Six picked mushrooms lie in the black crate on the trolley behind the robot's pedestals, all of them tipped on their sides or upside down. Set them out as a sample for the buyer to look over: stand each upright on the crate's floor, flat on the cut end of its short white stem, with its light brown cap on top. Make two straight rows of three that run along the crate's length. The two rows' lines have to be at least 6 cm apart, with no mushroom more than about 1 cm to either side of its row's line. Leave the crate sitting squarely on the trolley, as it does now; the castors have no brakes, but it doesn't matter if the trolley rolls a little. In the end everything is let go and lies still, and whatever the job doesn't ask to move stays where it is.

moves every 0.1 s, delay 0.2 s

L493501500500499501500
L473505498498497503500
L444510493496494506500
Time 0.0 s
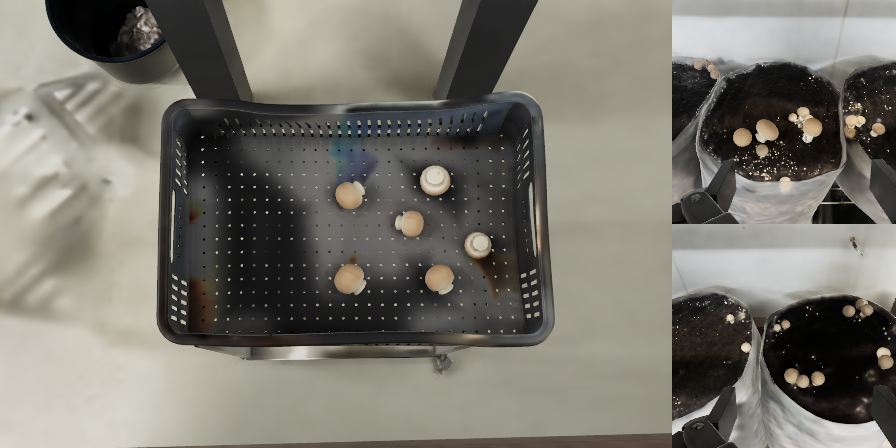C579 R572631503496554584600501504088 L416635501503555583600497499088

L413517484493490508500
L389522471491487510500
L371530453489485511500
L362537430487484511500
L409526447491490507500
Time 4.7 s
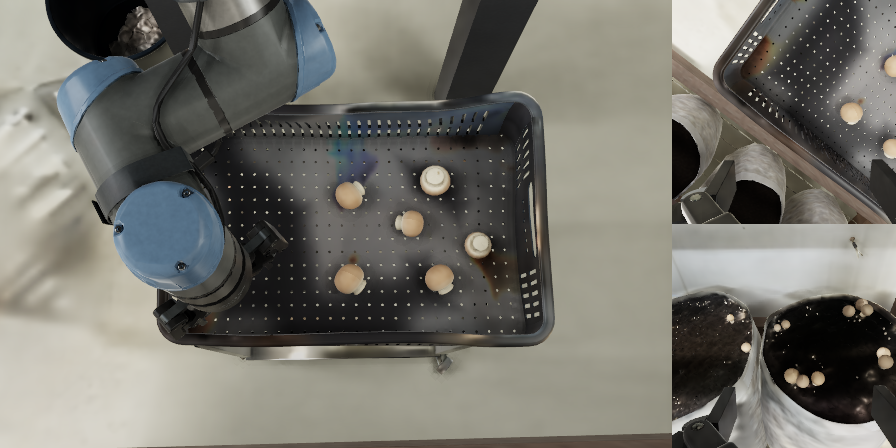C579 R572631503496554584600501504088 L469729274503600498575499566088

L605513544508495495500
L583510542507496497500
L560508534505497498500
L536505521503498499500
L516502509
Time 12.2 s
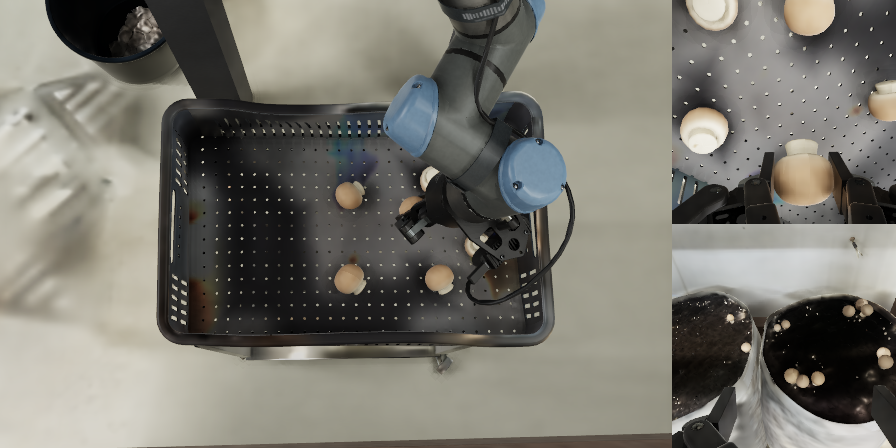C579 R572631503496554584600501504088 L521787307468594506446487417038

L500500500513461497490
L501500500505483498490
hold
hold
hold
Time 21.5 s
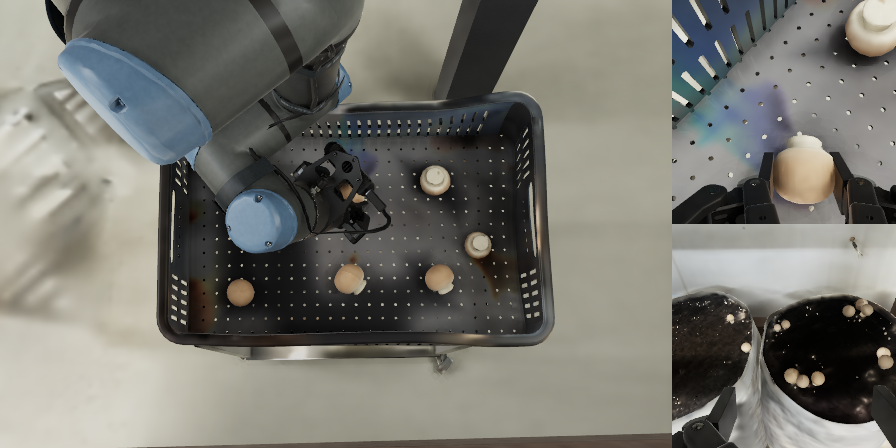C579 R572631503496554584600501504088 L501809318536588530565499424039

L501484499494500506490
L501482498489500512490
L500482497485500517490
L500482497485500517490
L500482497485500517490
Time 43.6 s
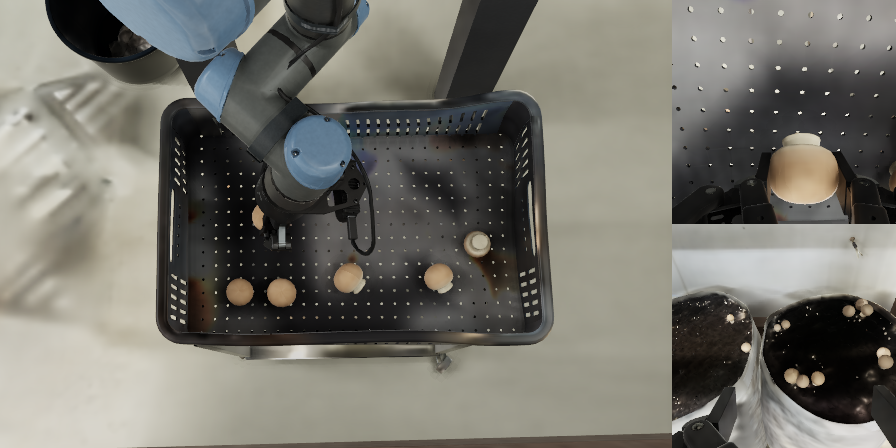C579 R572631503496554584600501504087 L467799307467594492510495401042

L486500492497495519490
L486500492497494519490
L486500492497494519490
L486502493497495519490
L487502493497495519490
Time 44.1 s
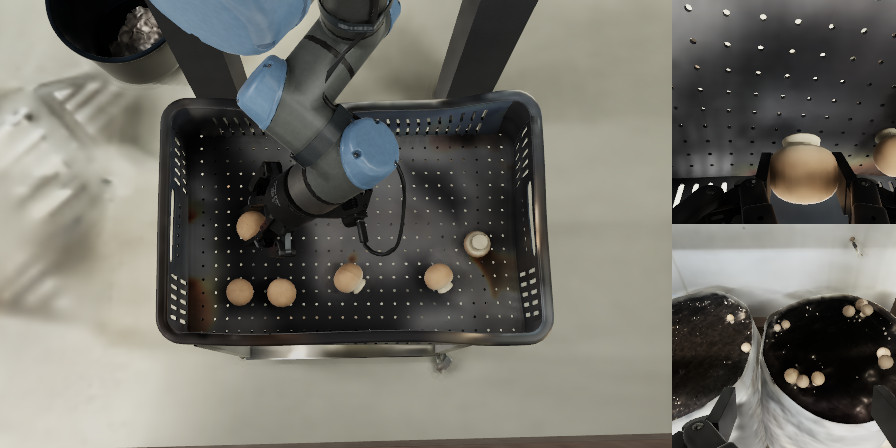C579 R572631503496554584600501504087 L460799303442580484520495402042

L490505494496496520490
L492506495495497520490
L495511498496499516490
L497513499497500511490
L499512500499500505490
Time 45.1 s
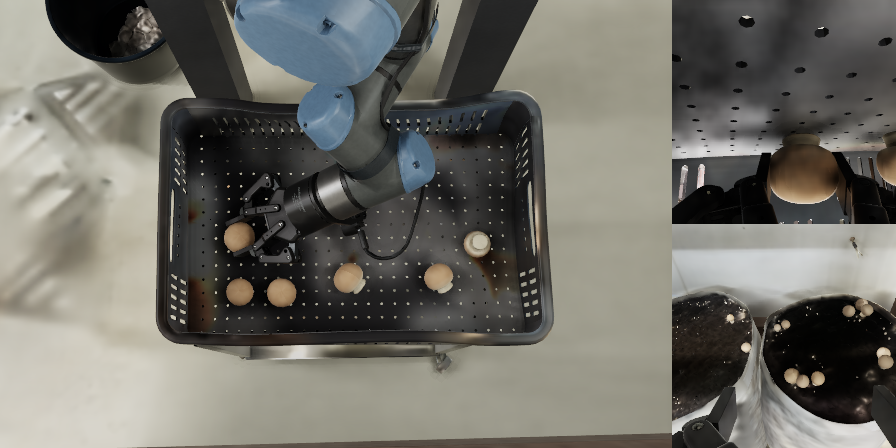C579 R572631503496554584600501504087 L456805300420554475527496404042

L499500501500500500522
L499500501500500500515
L500495500
L500489500
L501484500502500492500
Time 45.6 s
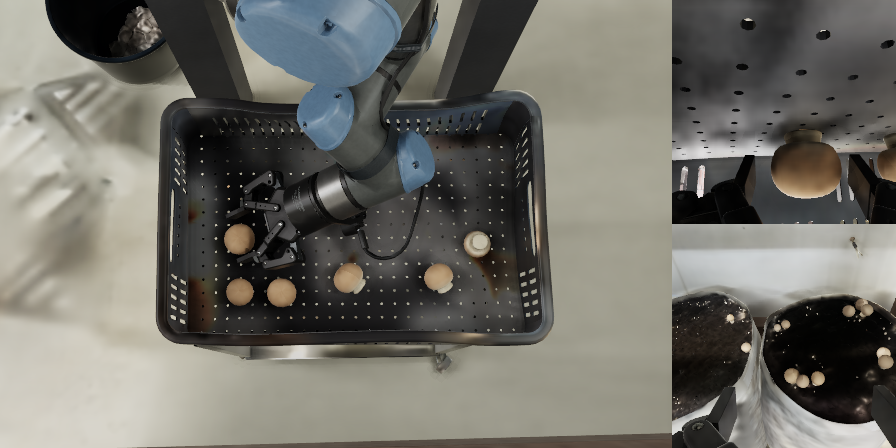C579 R572631503496554584600501504087 L456805300420554475527496404064

L501484500504500484500
L502484500506500478500
L502484500507500478500
L502484500507500478500
L501484500507500477500
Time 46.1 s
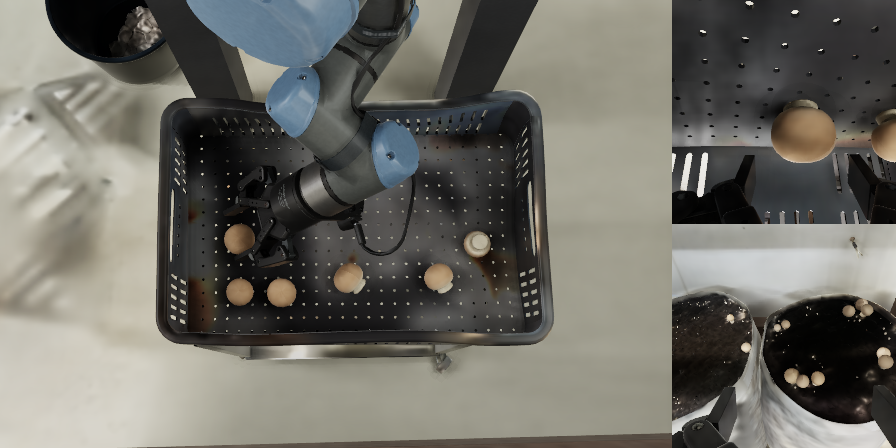C579 R572631503496554584600501504087 L456798301434572479526496404064

L501484500506500477500
L502483500506500478500
L502489499493521483500
L501495499482543489500
L500500499484538495500
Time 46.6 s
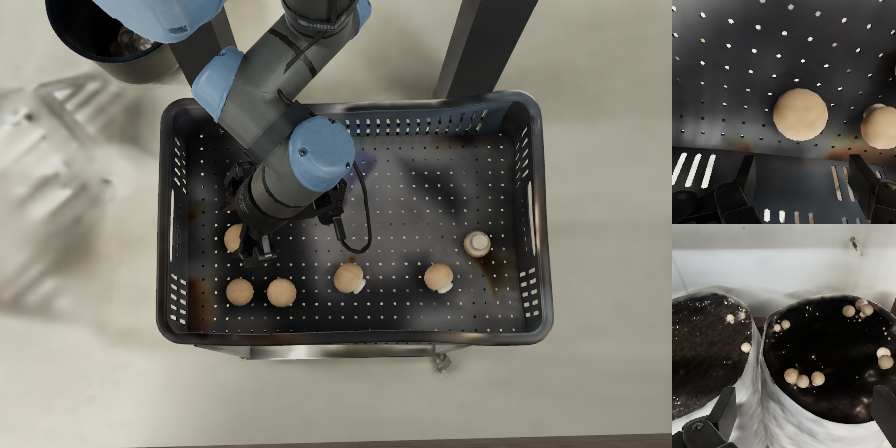C579 R572631503496554584600501504087 L457791301461591488521496402064

L499500500493516498500
hold
hold
L509503497499504497500
L533511489497512487500
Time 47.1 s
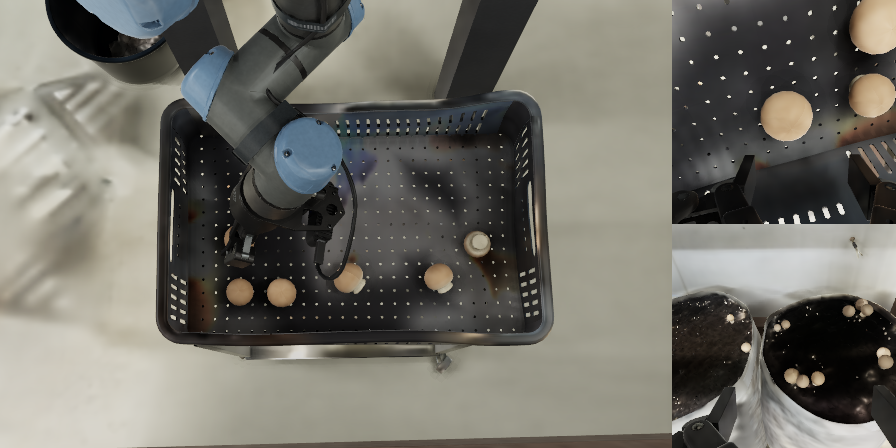C579 R572631503496554584600501504087 L457791301461591488488482402064

L566518477495523474500
L589519468494530465500
L596513464496531463500
L584505467498526467500
L557500477500517477500
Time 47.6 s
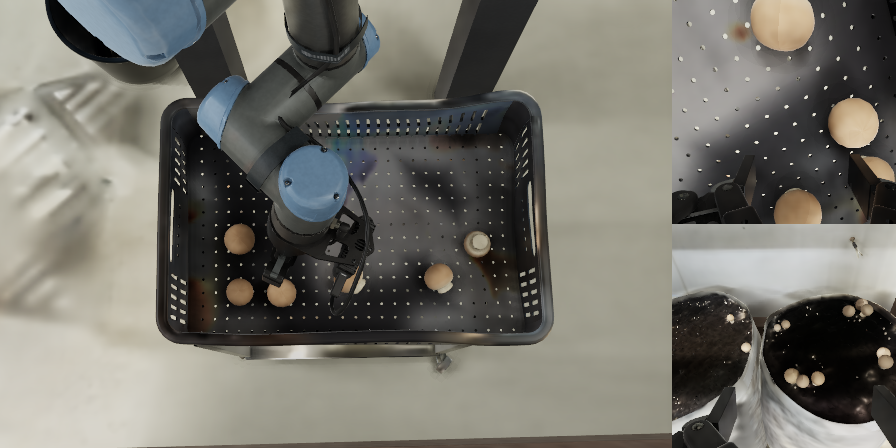C579 R572631503496554584600501504087 L485797291495599490451488414064

L526499489500508489500
L506500497500502497500
L500500500
hold
hold
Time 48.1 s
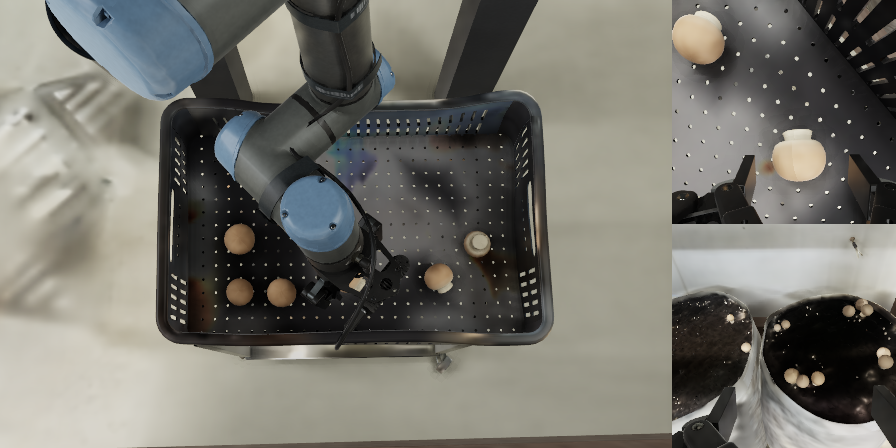C579 R572631503496554584600501504087 L500797286513599489437500422064

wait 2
L500505500
L500511500
L500515499499499498500
L500515499498499497500
L500515499493499492500
L501515499489500488500
L500515500490500488500
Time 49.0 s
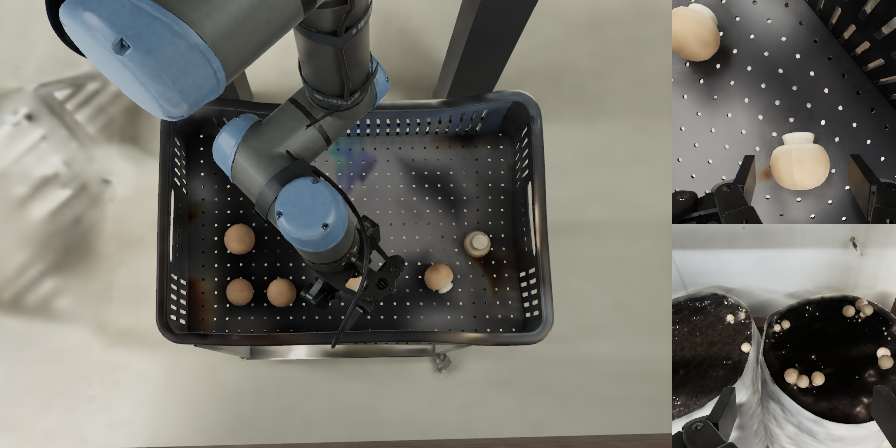C579 R572631503496554584600501504087 L500803285517598487438500422064

L500514500494500493500
L499510500498499497500
L500507499
L500504499
L500504499
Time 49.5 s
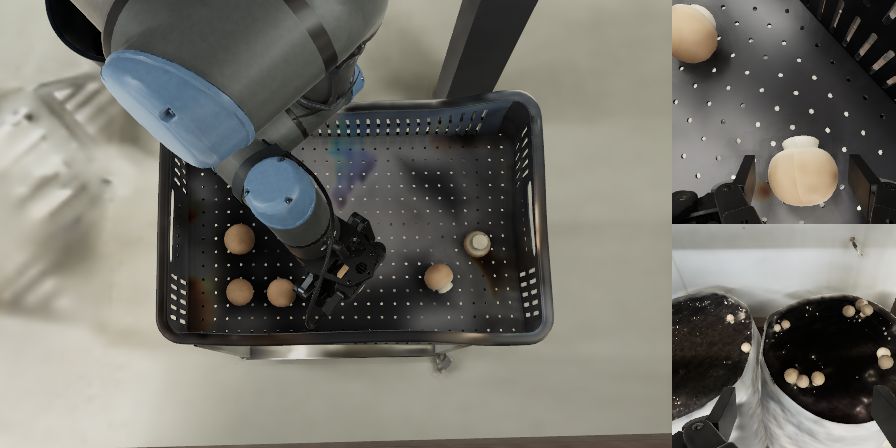C579 R572631503496554584600501504087 L500808286529593478439500421064

L500502499
L500501499500500500460
L500500499500500500460
L500500500500500500460
L500499500500500500460
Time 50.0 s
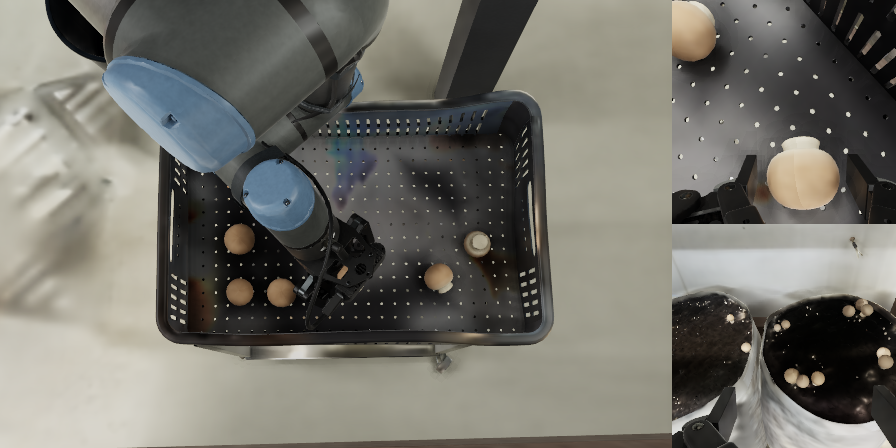C579 R572631503496554584600501504087 L500809285529593478438500421046

L500499500500500500460
L500499500500500500460
L500494500500500500460
L500488500
L499483500505500507490
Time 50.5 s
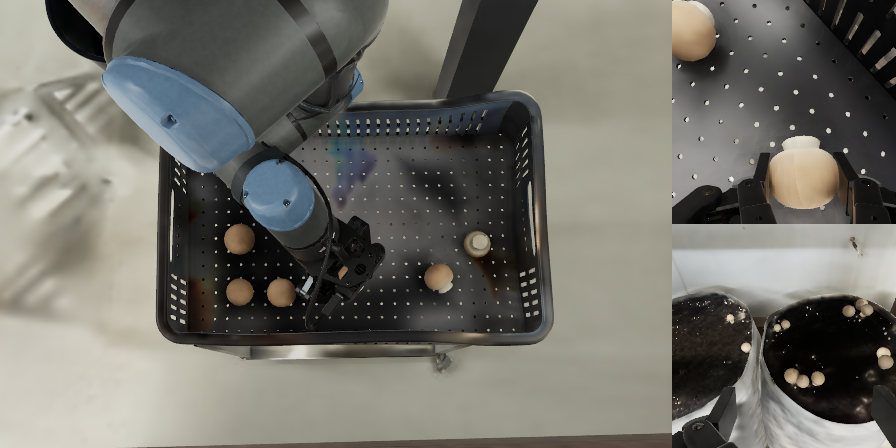C579 R572631503496554584600501504087 L500809285529593478438500421044

L499483500510500513490
L500482500514500518490
L501483500514501517490
L501488500509500511490
L501494499504500504490
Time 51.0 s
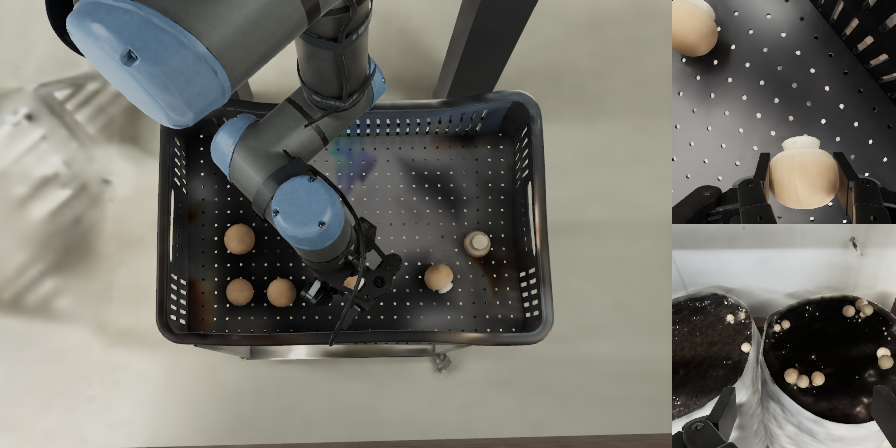C579 R572631503496554584600501504087 L499802286510599492438500421044

hold
hold
hold
hold
L498500499500494505490
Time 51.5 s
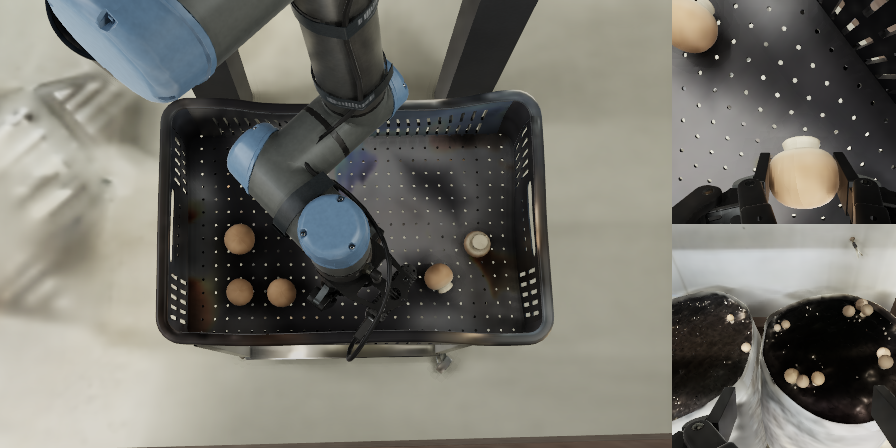C579 R572631503496554584600501504087 L499800286507600495438501421044

L496500498500488509490
L496500497501482512490
L496500497501482512490
L496500497501482512490
L495500497501483512490
L496500496501483512490
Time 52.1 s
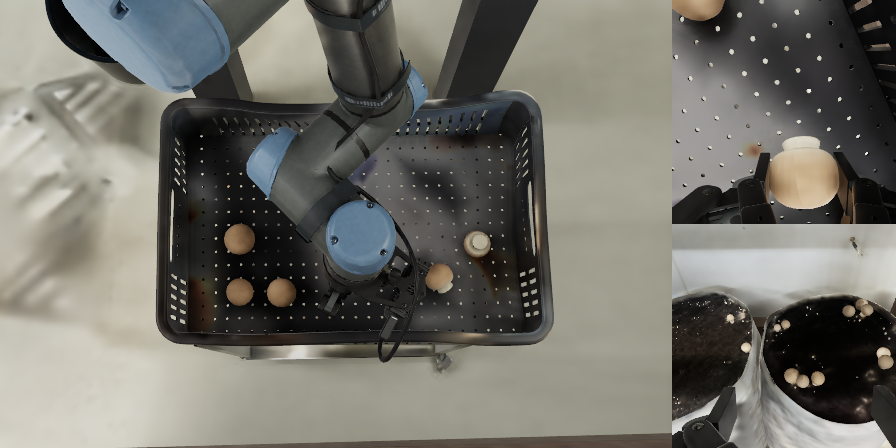C579 R572631503496554584600501504087 L497801285491600496459493409044

L496500496501482512490
L496501497501482512490
L494502498501482513490
L494502498501483513490
L494502497501482513490
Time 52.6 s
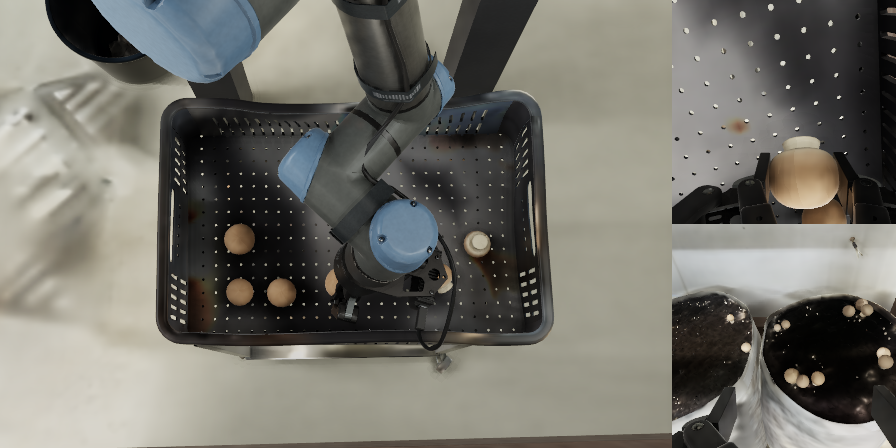C579 R572631503496554584600501504087 L495801283474596493487489401044

L495502497502483512490
L495502498502482512490
L495502498501483512490
L494502498501482513490
L495502497501483513490
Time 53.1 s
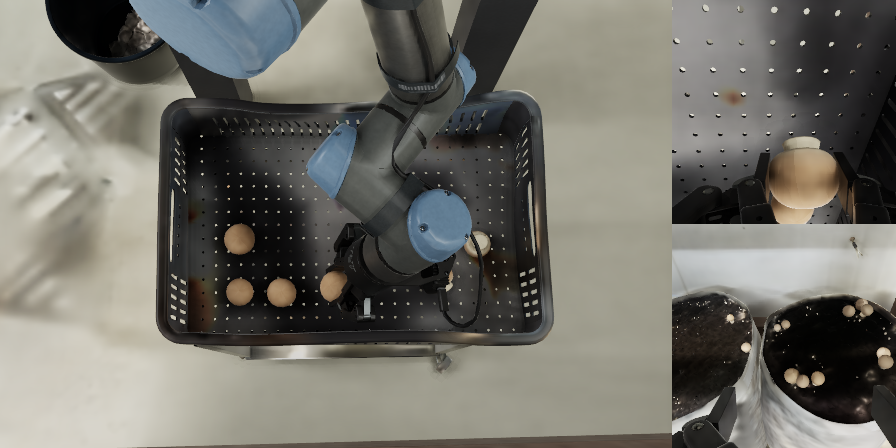C579 R572631503496554584600501504087 L493801282459590485517491402044

L495502497502482513490
L495503497501482512490
L495504498501482512490
L495506499499487514490
L496507499496492516490
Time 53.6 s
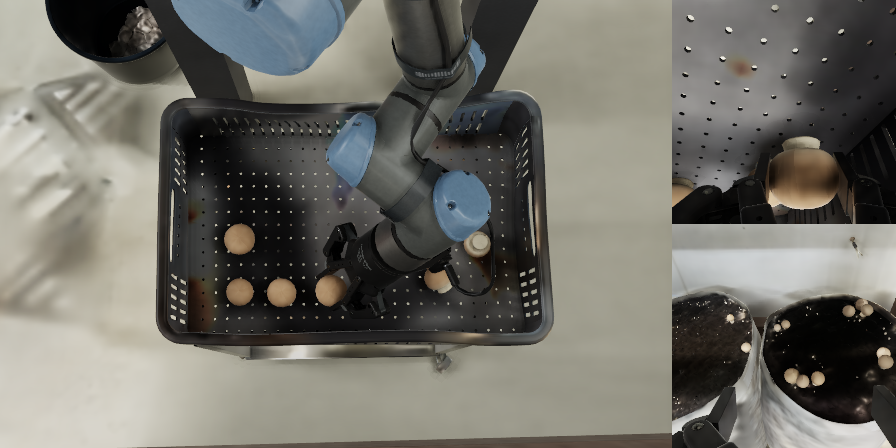C579 R572631503496554584600501504087 L491802280448581472544498410044

L497511499495497514490
L498513500495499510490
L499512501498500505490
L500508501
L500505500
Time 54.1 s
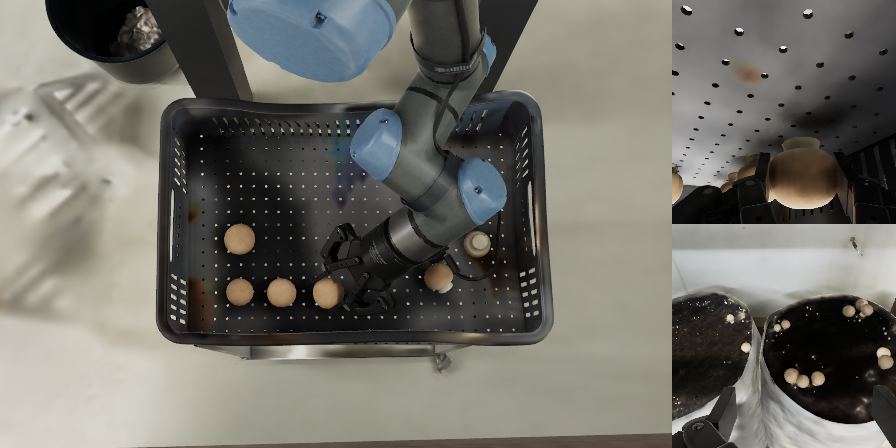C579 R572631503496554584600501504087 L490806280436568464550501414044

L499504500
L499503500500500500520
L499502501500500500520
L499501501500500500520
L499500501500500500513
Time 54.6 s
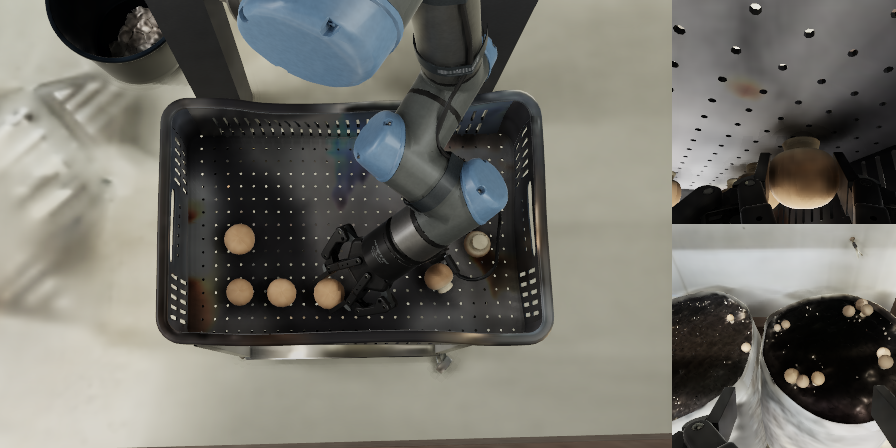C579 R572631503496554584600501504087 L490807280437568464551501414051

L499495501
L500489500
L501484500504500493500
L502484500508500485500
L501484500511500480500
